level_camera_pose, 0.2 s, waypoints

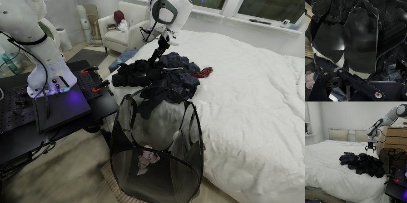R 51 380 710, -31 94 13, 47 3 88, 88. Camera 638, 7 74 67, 100 -9 0
R513595427469594513547503588088

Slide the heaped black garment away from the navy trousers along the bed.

R518597426469594515545501589088
